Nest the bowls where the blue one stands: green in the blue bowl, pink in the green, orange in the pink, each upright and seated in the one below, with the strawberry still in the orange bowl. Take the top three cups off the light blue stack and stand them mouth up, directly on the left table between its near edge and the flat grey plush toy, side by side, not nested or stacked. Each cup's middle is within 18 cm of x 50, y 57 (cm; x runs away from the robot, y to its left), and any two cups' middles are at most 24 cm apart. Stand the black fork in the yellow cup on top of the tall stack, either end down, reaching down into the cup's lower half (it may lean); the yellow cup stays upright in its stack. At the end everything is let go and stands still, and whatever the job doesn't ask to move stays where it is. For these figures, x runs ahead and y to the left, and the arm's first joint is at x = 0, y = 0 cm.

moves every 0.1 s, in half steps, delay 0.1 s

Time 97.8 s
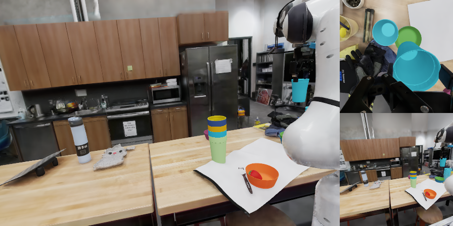C514 R663537475500600499407500464074e607481370

R321496494
R325504495502498500490
R329514497
R332518502504498499490
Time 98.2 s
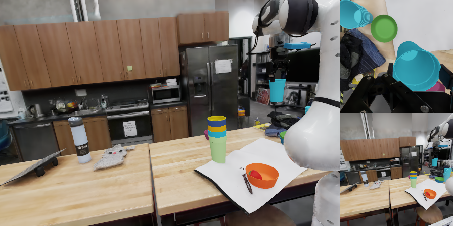C514 R635535476499600498407499463074e599477364

R334522504
R335526506506498499490
R336528504506498499490
R338530505506498499490
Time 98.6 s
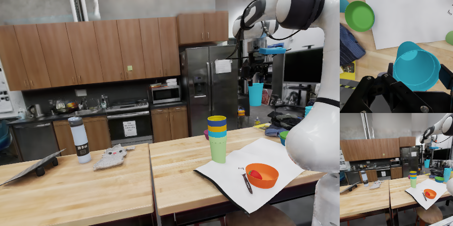C514 R608538477499600498408499462074e594476360

R340532503506498499490
R340534503
R340536499504498499490
R340538499
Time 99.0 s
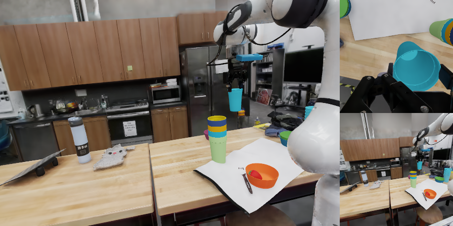C514 R581543478500600498408499460074e590475359

R340542499
R340546501506498499490
R341550497
R339550495
